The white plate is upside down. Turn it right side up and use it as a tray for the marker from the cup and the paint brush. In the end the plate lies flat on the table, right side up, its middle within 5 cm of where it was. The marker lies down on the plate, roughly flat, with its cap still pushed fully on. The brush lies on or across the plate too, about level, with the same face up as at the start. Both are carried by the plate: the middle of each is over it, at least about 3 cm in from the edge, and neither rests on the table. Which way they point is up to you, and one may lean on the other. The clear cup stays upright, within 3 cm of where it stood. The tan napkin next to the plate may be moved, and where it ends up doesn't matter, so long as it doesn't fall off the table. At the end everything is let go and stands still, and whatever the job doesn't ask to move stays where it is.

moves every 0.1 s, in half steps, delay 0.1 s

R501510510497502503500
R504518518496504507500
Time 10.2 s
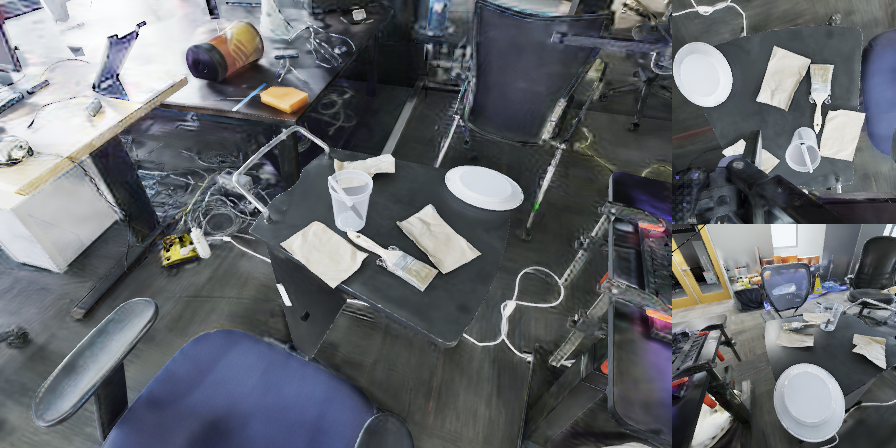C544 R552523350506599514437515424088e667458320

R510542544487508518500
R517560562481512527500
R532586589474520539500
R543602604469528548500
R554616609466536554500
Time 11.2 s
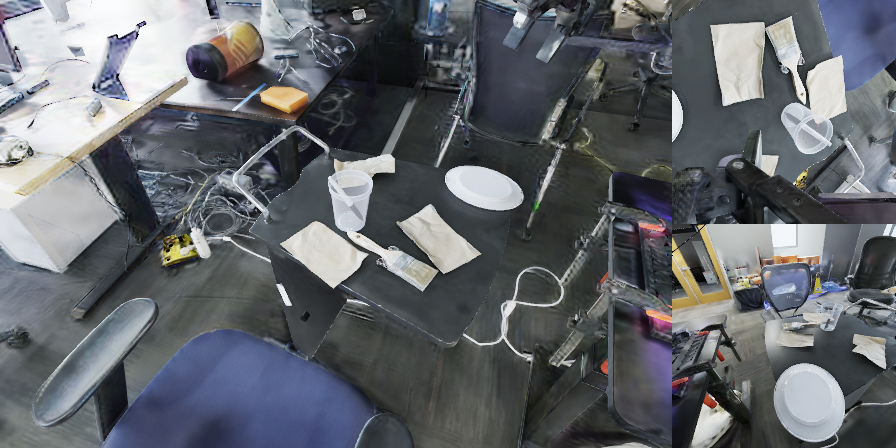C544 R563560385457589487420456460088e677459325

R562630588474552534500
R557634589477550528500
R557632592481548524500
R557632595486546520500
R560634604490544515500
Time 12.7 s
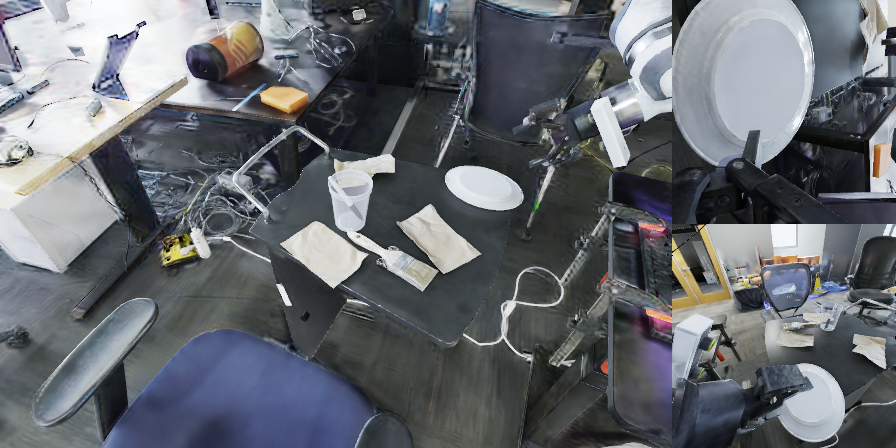C544 R600629435424562521447422534088e615483373

R531580562503510506500
R519556548503506506500
R512540538504504504500
R504522527
R500510520
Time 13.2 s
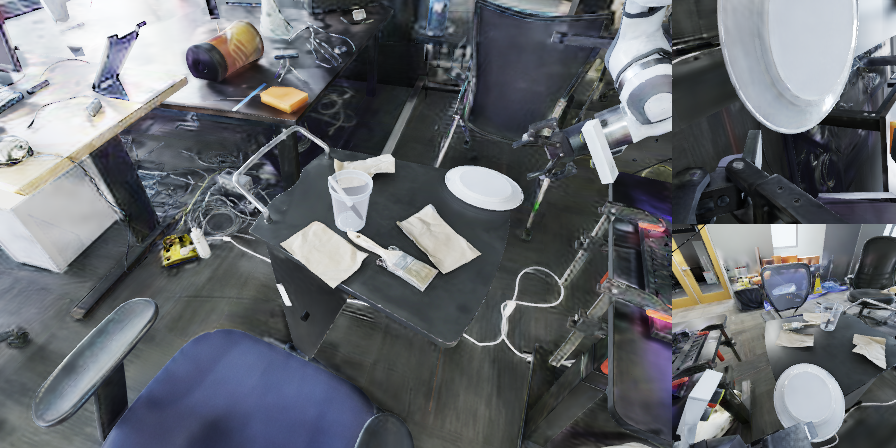C544 R606642443425561526450422537088e611498385

R496502516
R494498514
R496498513
R496498513
R499500510
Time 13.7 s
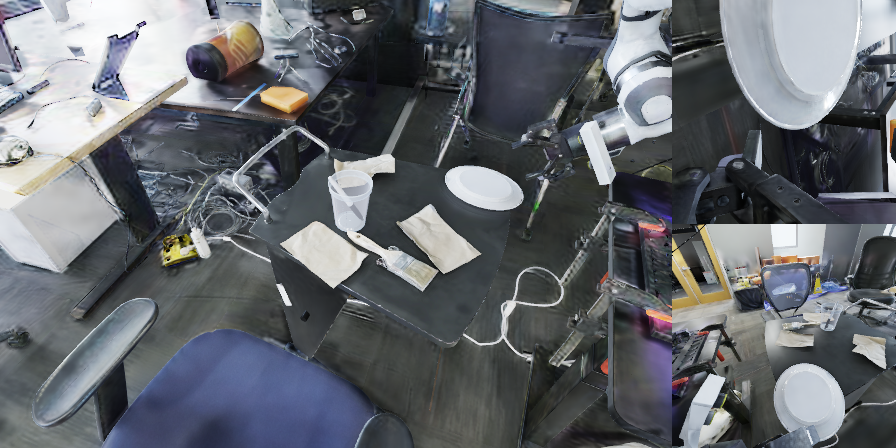C544 R606643444424560526450421536088e611500386

R500500506
hold
hold
hold
hold
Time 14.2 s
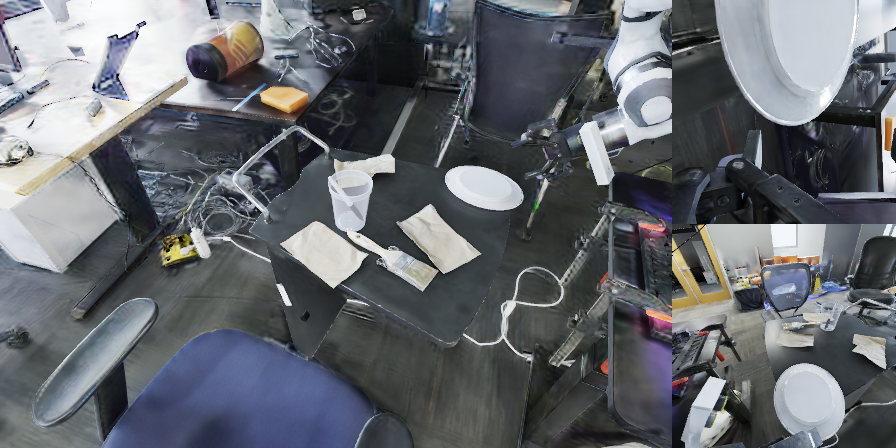C544 R606643445424559527451420536088e611501387

hold
R499506501
R497514503
R493530501
R490542501
R493540501
R490538499
R490532499
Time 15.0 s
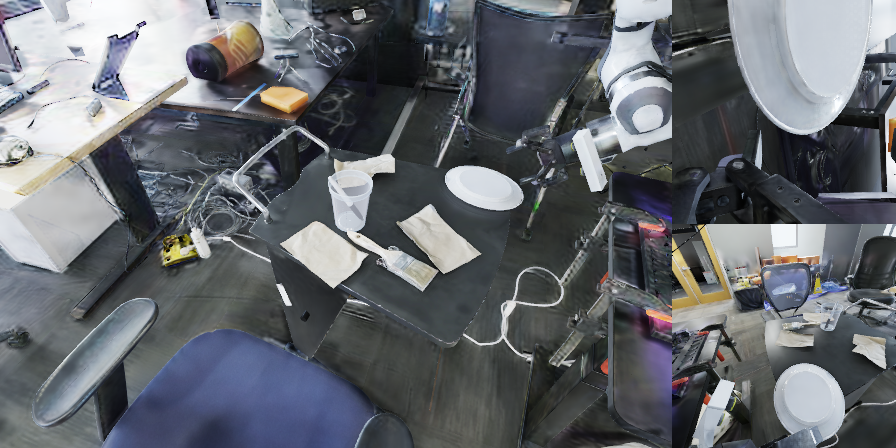C544 R604648445424559527451420536088e610504388

R489526497
R492520497
R492516497
R490512496
R489510494
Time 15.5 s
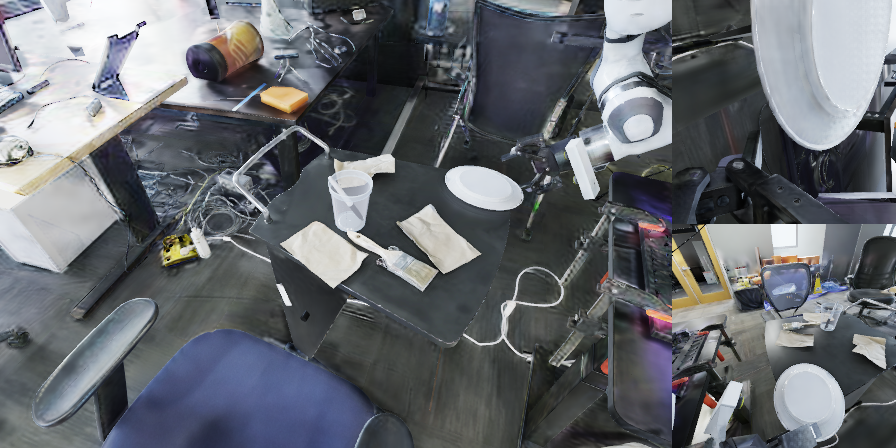C544 R602652443424559527451420536088e609507389

R490508493
R490506493
R496504496
hold
hold
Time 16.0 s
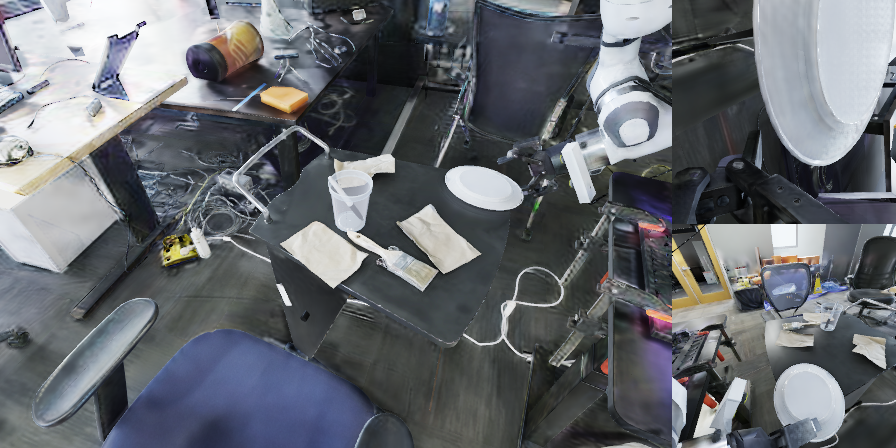C544 R600653442423558527452420536088e608508389

hold
R501500499499500499472
R501498499499500499472
R500486497499500499461
R499476496499500499471
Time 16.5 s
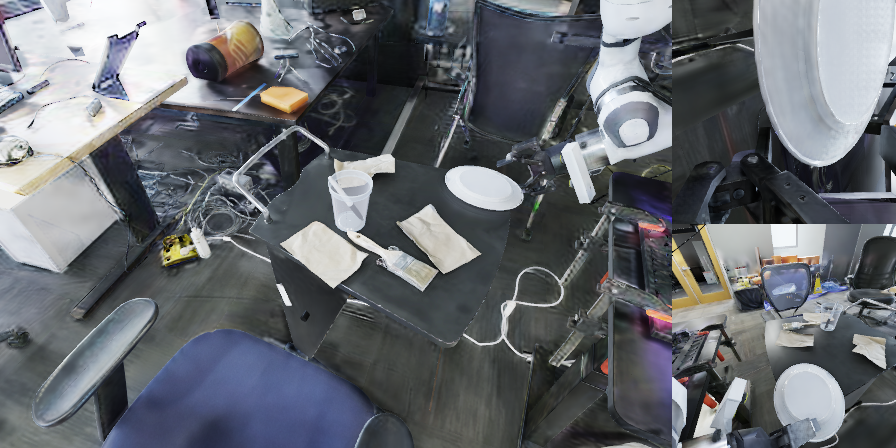C544 R600653442423558527452420535066e608507389

R493454493499500499472
R489432489499500499481
R485418484499500499478
R482412476496500499487
R483420472496500499462
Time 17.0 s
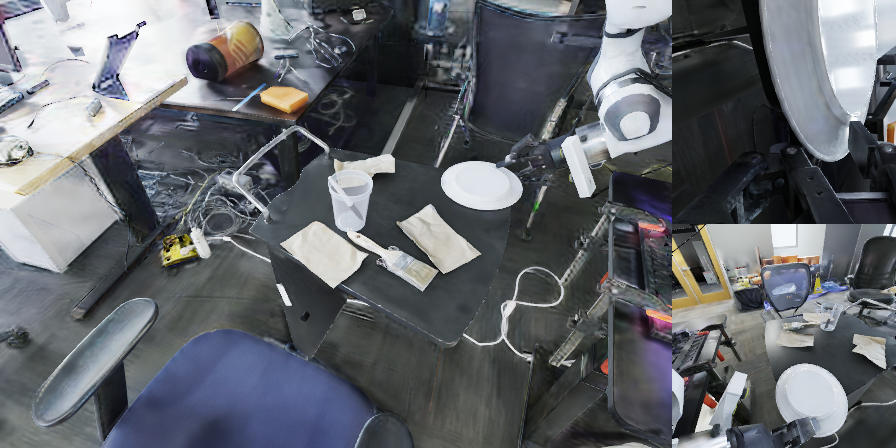C544 R598647443424558528451420534029e609503386

R486432472494500500471
R493450473494500500475
R497466477493500501481
R503480477492500500487
R507492473492500497489
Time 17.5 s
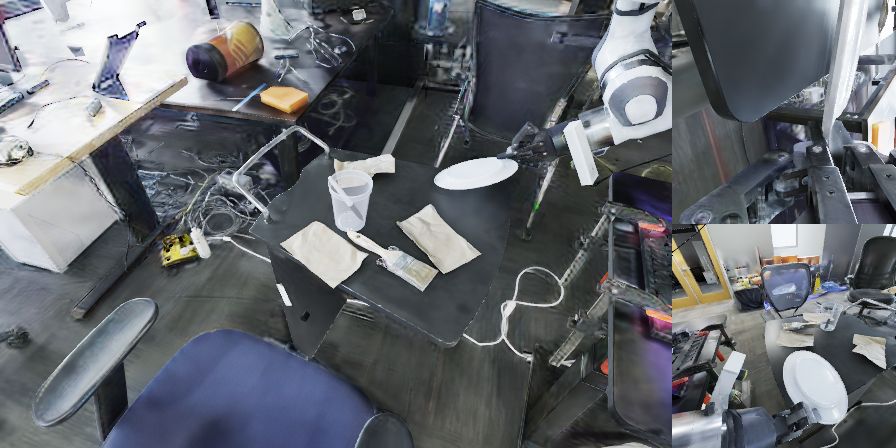C544 R595639443423557529452419533010e610495382

R509498472492498497490
R509500472492498497490
R507500476493498496490
R506502480494498497491
R504504487
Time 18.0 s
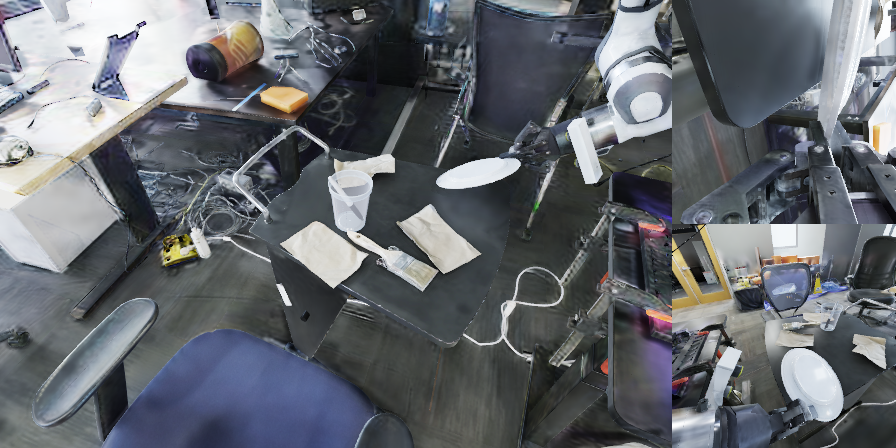C544 R596637441423558528452419535009e611493381

R501506493
R501508499
R500508500
R500508500
R500508500
R500508500
R500508500
R500508500
R500508500
R500508500
R500508500
R497496497
R492484494
R477454486494502500491
R465426476490506501491
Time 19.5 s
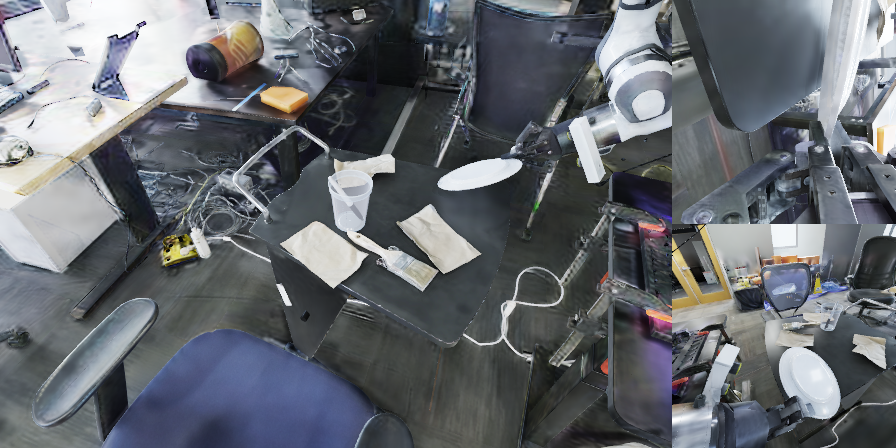C544 R596637439424559526451421536009e612490379

R456408470463524514491
R452396471439542526491
R455396474416558535492
R459398479402568540494
R459402481395576542495
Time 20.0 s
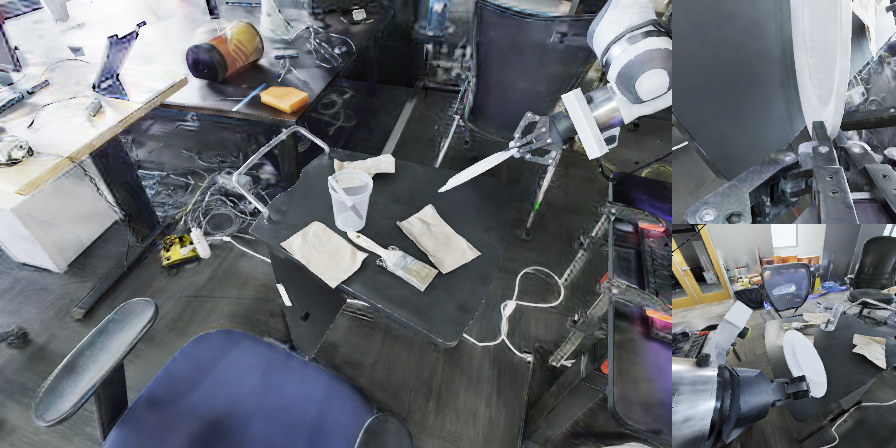C544 R590627432426565518468442575004e617479371

R459406484391580543495
R465412487392578539495
R472424497421560533495
R473428496418560531495
R473434493408566529495
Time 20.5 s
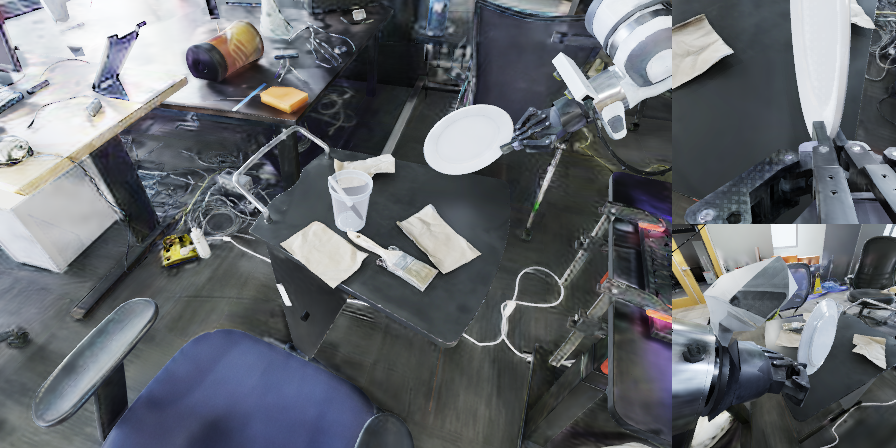C544 R586620427424564511512497599004e625473367

R473438487394574529495
R475442486388578526495
R479446484384580525495
R483454483382582523495
R485460484382582520495
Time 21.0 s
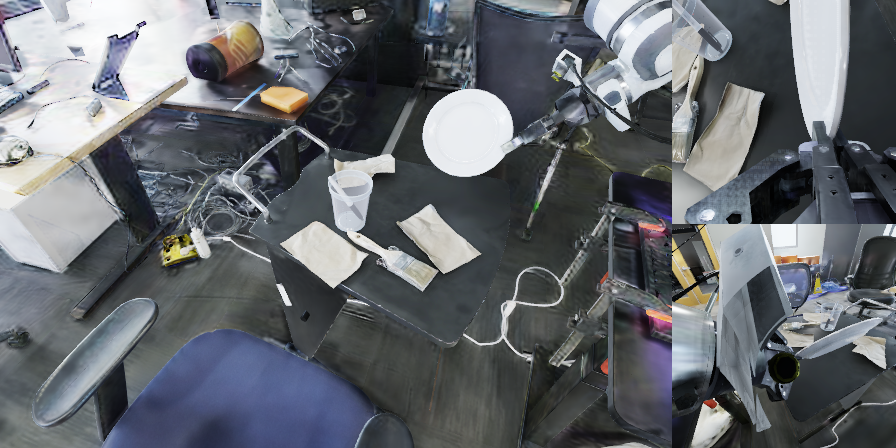C544 R585618421424564502552559562004e629470367

R487466484384580519495
R487470484385576518495
R489476489401568516495
R492480494414558515495
R489482500436544515495
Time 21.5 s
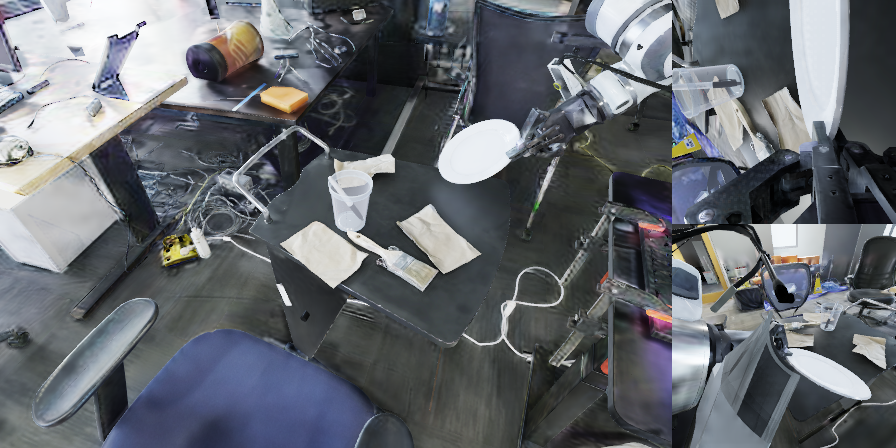C544 R587620416423564494564575485004e630471368

R487482504453534515495
R483478511472522517495
R479472515484514515495
R479468518491508517495
R479466521497506517495
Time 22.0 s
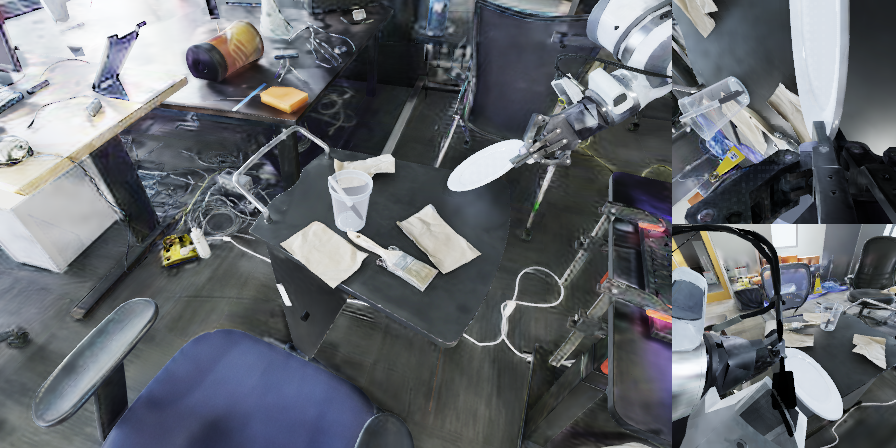C544 R588622413423564492561569462004e630472370

R477466522498506518495
R477466522500506517495
R480470522501504516495
R484476518501504513495
R487484510501502507495
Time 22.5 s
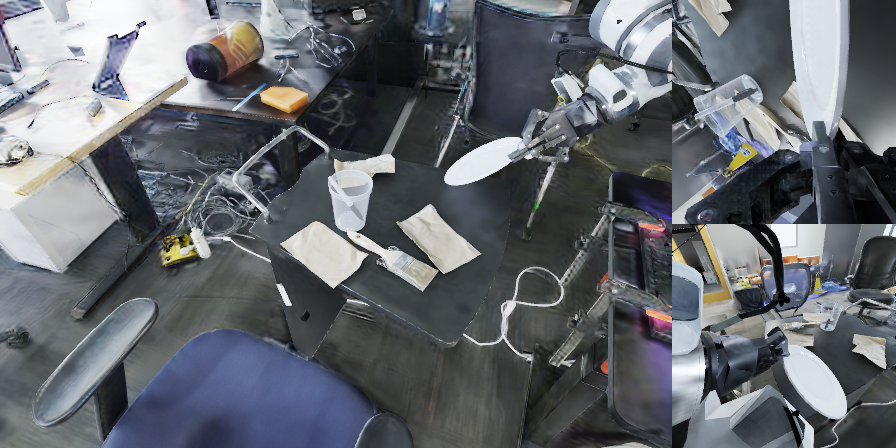C544 R586618416419559492556572460004e631472371

R493492504
R494496500
R496498499
hold
hold
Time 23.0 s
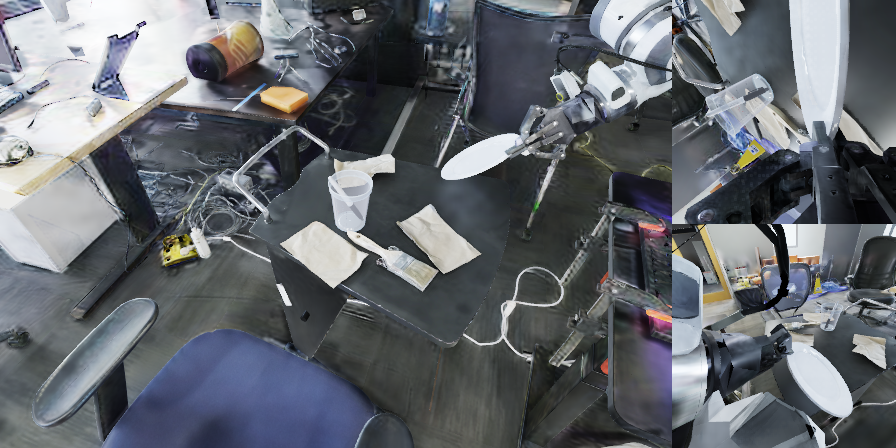C544 R585617416418557493555573460004e631472371

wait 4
R503502497
R500510494499500499495
R500520492497502500495
R497542486494504500495
R496564479493504499495
R507588473493502499495
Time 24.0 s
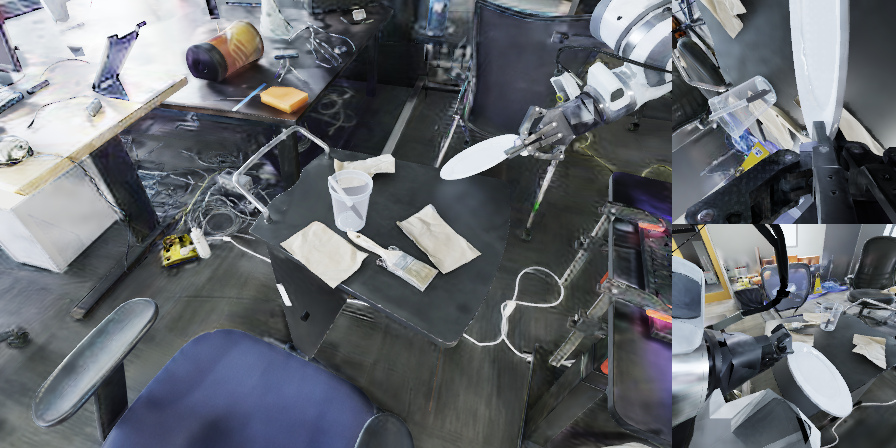C544 R584619416418557495554573458004e630473372

R519604470
R524610479
R526614489
R521608496
R516602499
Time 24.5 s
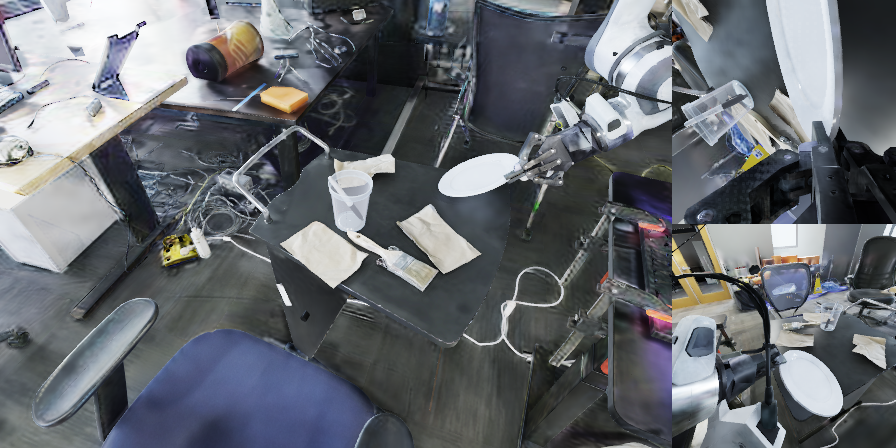C544 R587633411418557495553573456005e624481379

R510590501
R508582500496498496494
R508574500496498496493
R510566499496500496493
R510558499494500494492
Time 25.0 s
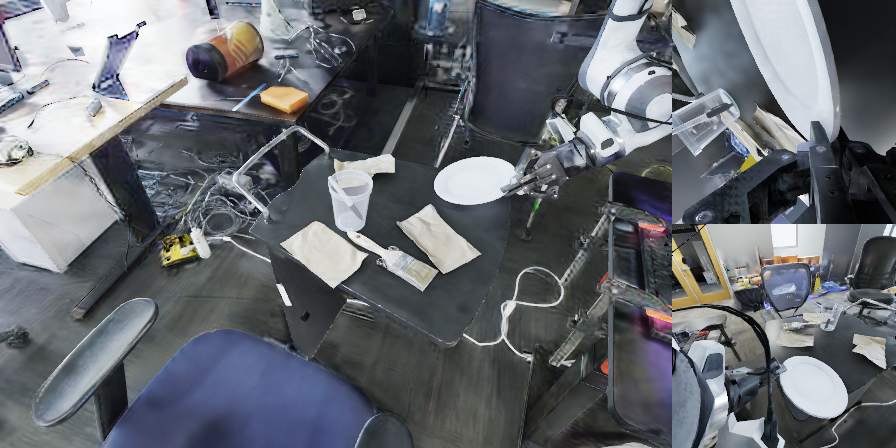C544 R587639411417556495552574457007e621488385

R511552497494500494492
R510546499494498494492
R510546499494498494492
R511546497494498494492
R511546497494500494492
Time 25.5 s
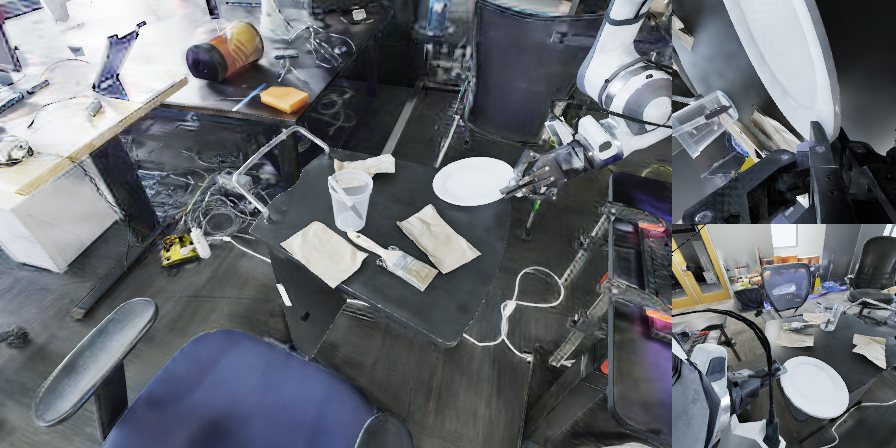C544 R587641411417555495552574457008e620490386

R511544494494500494492
R511536494496500496491
R511528494
R509524494
R509522494
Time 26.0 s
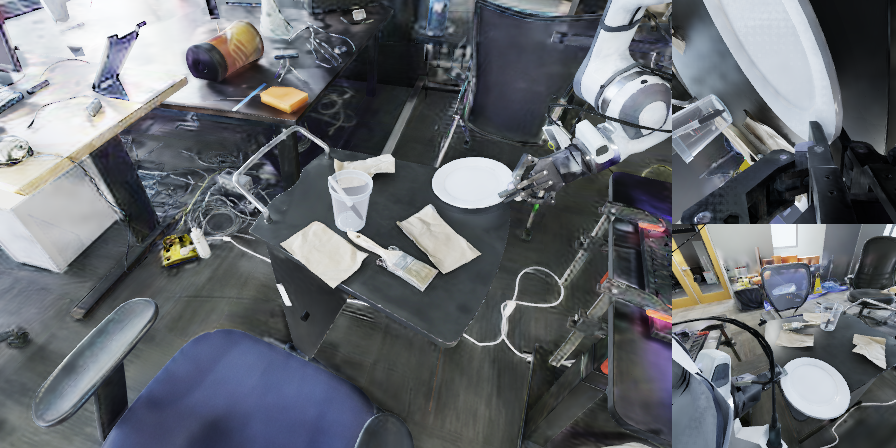C544 R587643411417556494553573457009e620492387

R509520494
R509520494
R509520494
R509520494
R507518496
R507516496
R507516496
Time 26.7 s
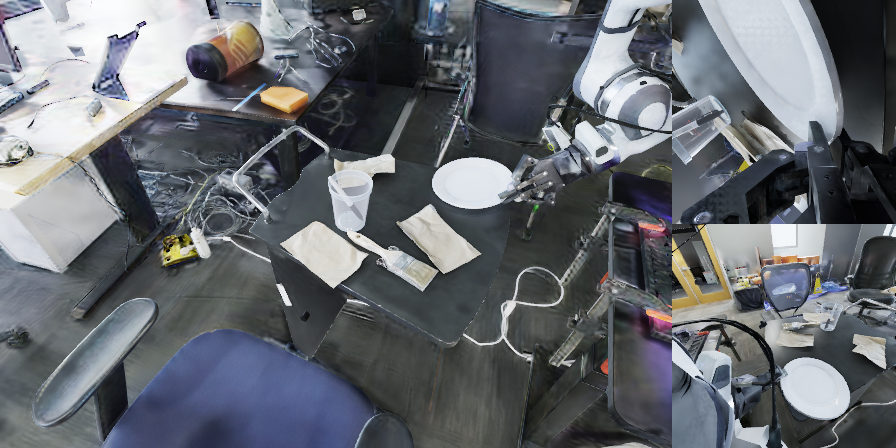C544 R588644411417556494553573456010e620493388

R507516496
R507516496
R507514496
R507514496
R507514496
R507514496
R507514496
R507512496
R506512494
R506510494
R504510496
R504508496
R504508496
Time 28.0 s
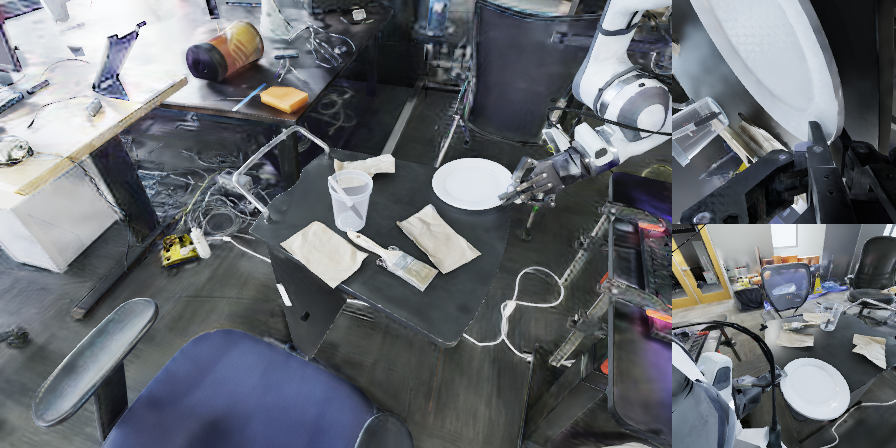C544 R588645411418556494553572456010e619494388

R504506496
R504504496
R504502496
R504502496
R504502496
R504502496
R504502496
R504502496
R504502496
R504500496501498496514
R506498494503498494508
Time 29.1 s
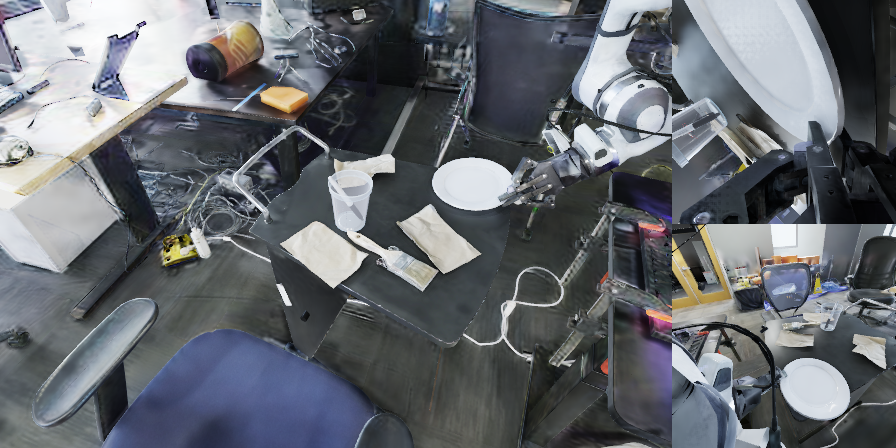C544 R588646411418557494553572456011e619494388

R510494493507498490508
R507486490510498487506
R511464483521496476500
R523450475531492463500
R521426470534488461500
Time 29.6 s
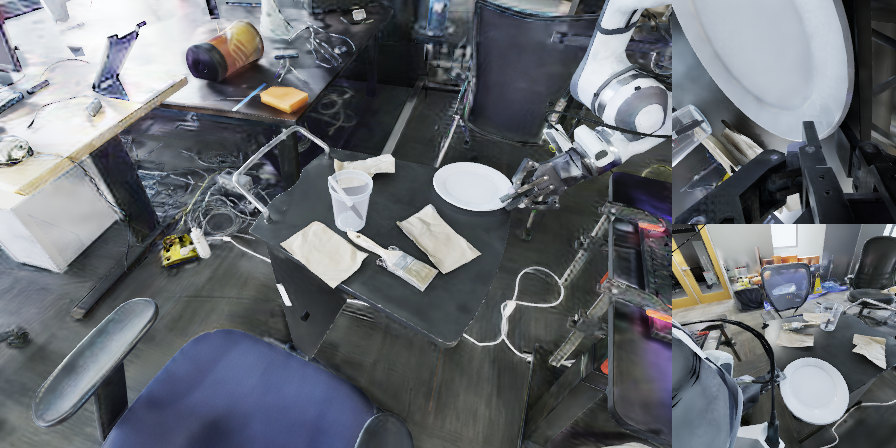C544 R591648410424565496561569460018e618491385

R513404468533484468500
R476390476537468480500
R448386481541450490500
R422400484547428496500
R410416480550410496500
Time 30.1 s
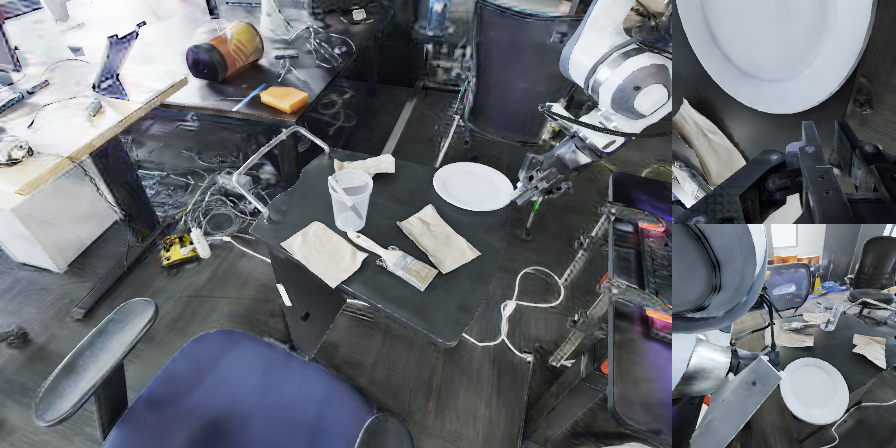C544 R591639406444583498583556494018e618478369

R403434475552398496517
R398446477552392496517
R397454478551388498514
R398460477550388499505
R401462477548386500500
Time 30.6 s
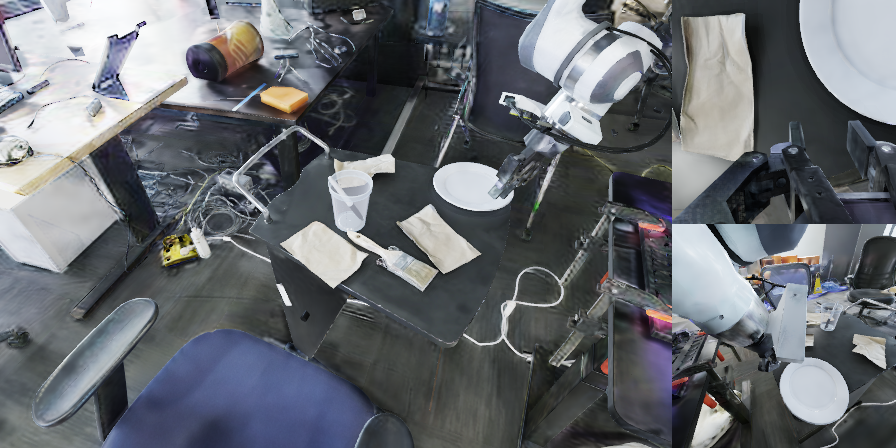C544 R576634402455589491566540564036e616474359

R404466477545386500500
R407470477544384502500
R408474475541384502500
R410478474538384502500
R411480473538382502500
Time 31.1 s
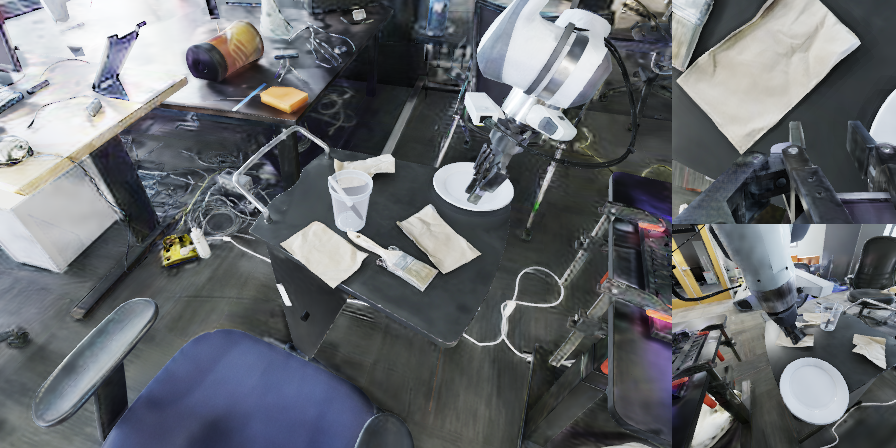C544 R561632398467594488503514599036e611475353

R413482471535382502500
R414482470535382502500
R417482470534382500500
R418480468533382502500
R418480468531382500500
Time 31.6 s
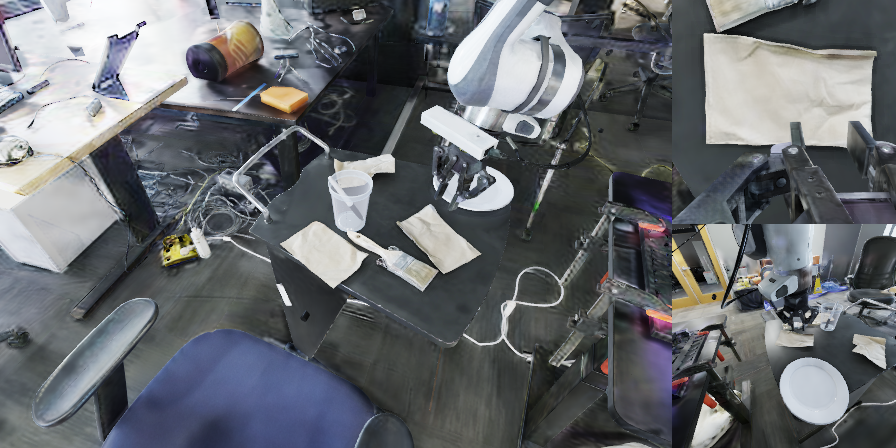C544 R548631393477597489439494579036e607477349

R420480467530380499500
R420480467530380496500
R420480467530380496500
R420482467530382493500
R422482470531382492500
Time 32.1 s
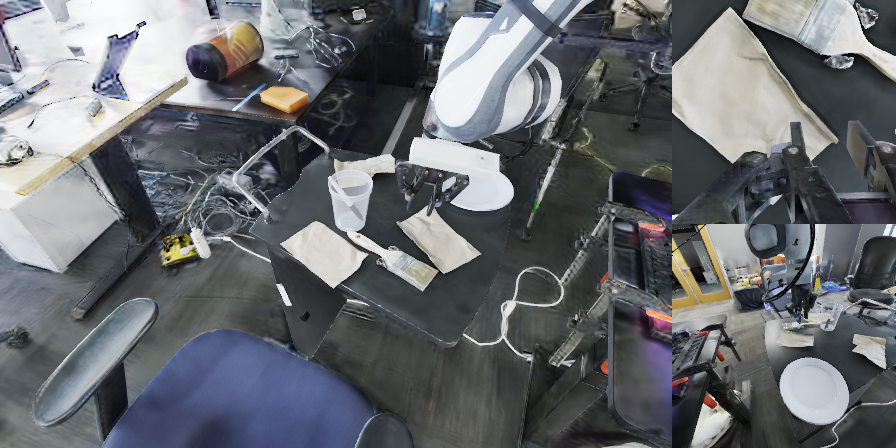C544 R533631386486599496402486512036e602480344

R425484473530384490500
R425486475530386487500
R434490481526398486500
R442494487524412485500
R458500497518436487500
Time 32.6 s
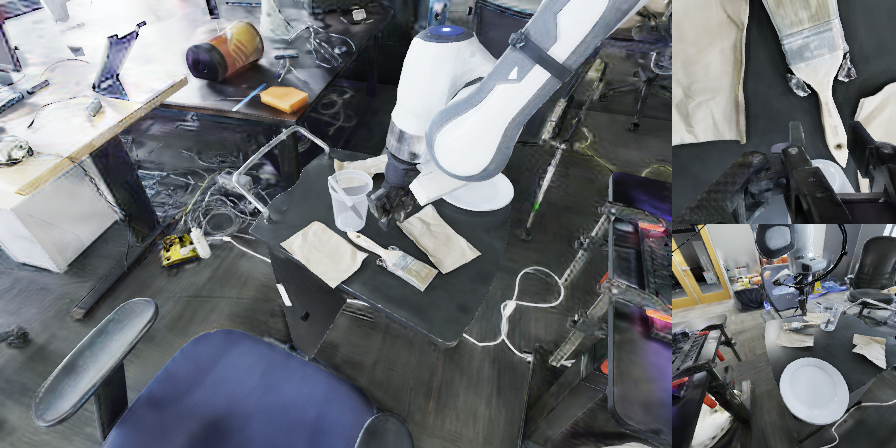C544 R518632378491599507422497438036e597485339

R473502504513454487500
R486496511507472490500
R494486514504486493500
R497478514503492494500
R500474511501496496500
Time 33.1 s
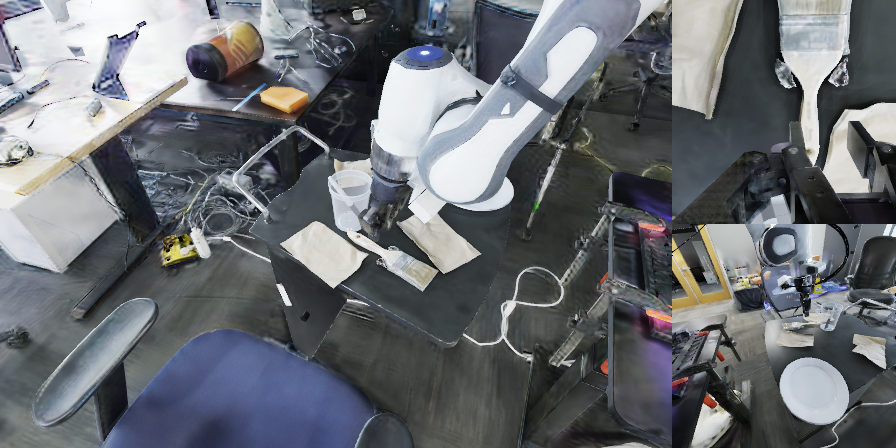C544 R514635378492599511435503424036e593489337

R501472510
R503472509
R504474507
R506478500
R506482494
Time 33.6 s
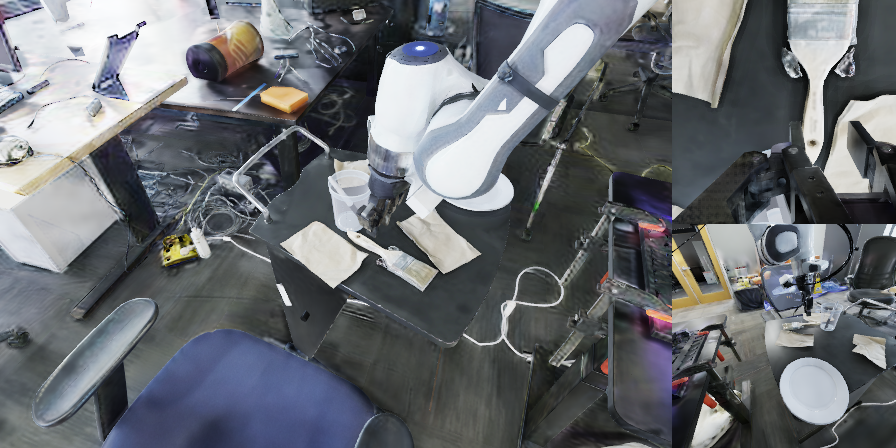C544 R514633380493599512436505424036e593489337

R506488494
R507494496
R507500499
R508502500
R507504499
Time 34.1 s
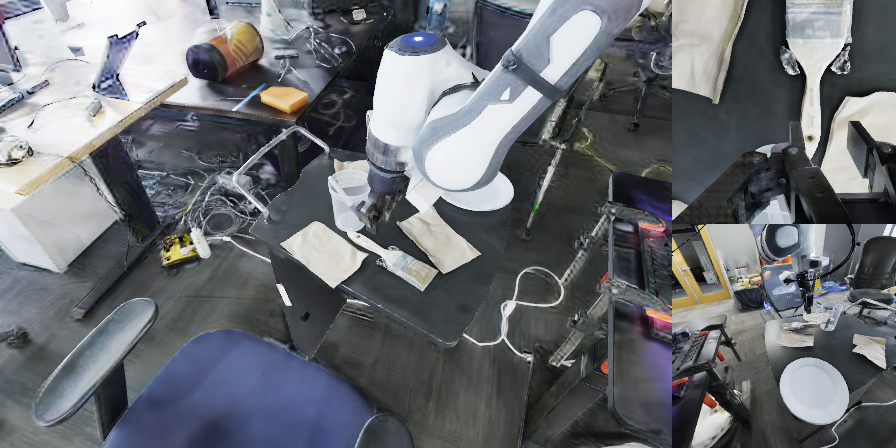C544 R514632379494599511436505424036e594487337

R504502499
hold
hold
hold
hold
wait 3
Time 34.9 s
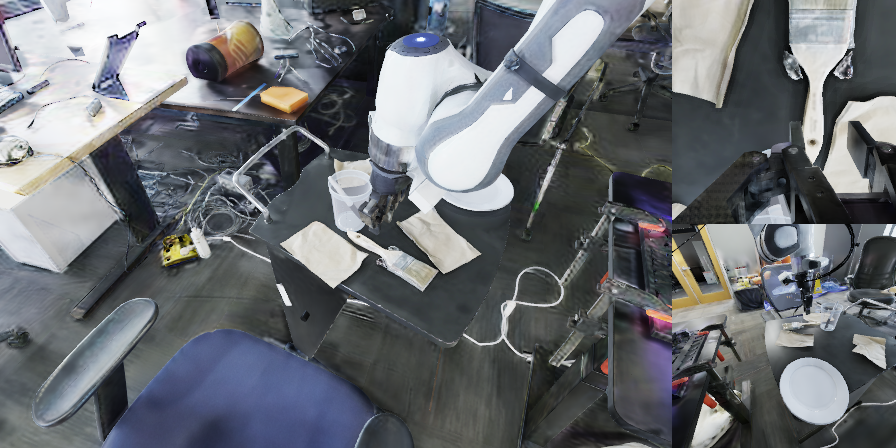C544 R515632379494599511436505424036e594487337

hold
R497512500
R497522500
R496546501
R493566504
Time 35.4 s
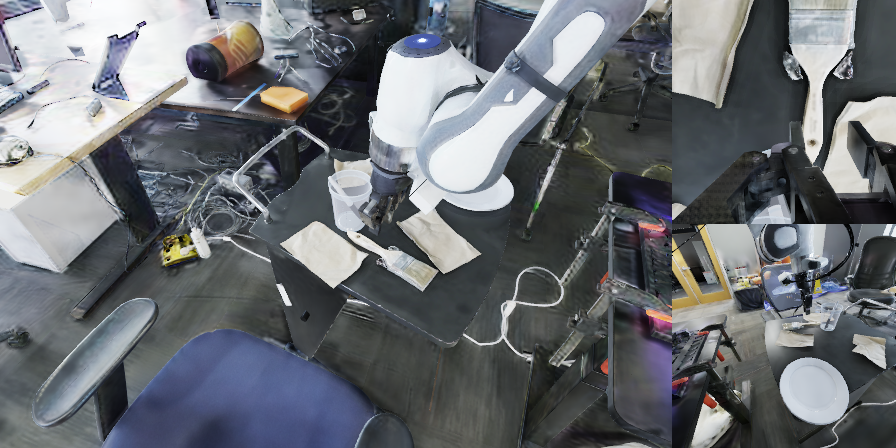C544 R515633378494599511436505423036e594488337

R491568506
R489570511
R482562513
R477556514
R476544513
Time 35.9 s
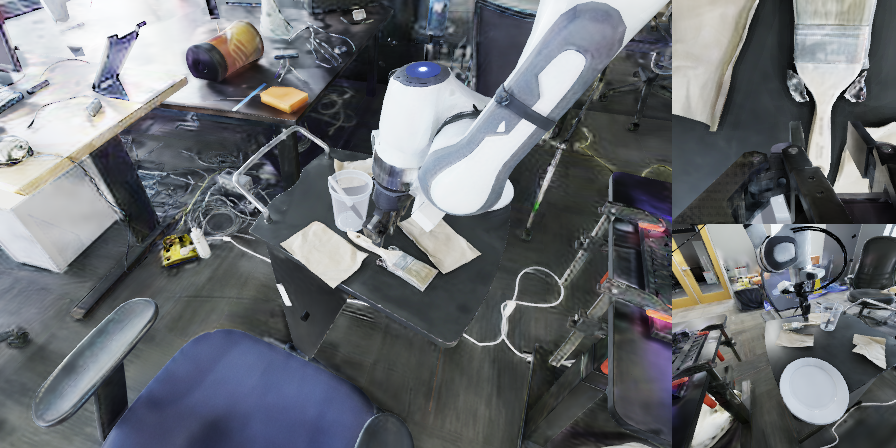C544 R516642379494599512436506423036e591493338

R477540511
R479538510
R480538508
R480534508
R480534508
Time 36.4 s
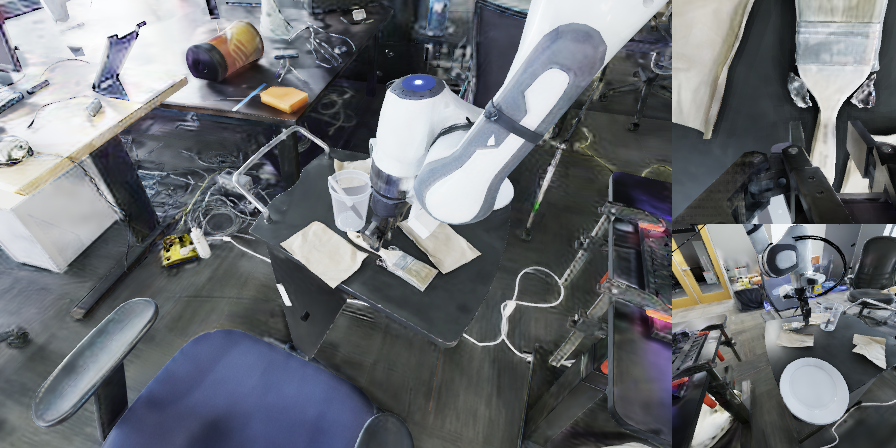C544 R516645379494599512436506423036e589496339

R480534508
R482532507
R482532507
R482528507
R482524507
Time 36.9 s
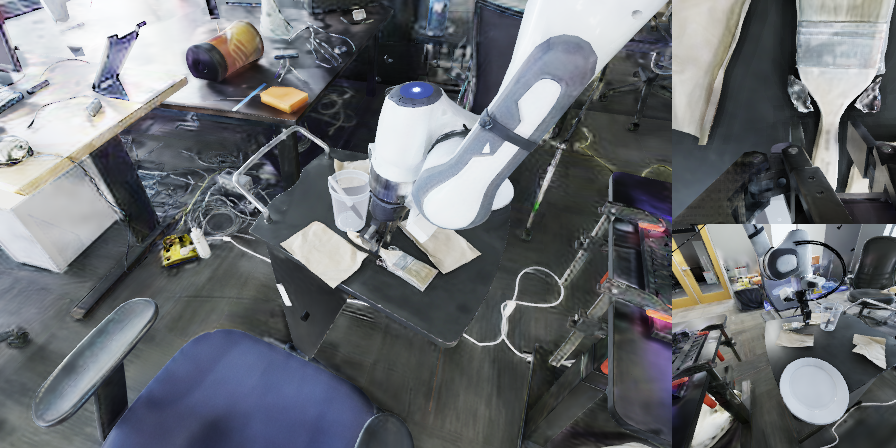C544 R516648380494599512436506423036e588498339

R483520506
R483520506
R486518506
R490514504
R494508503
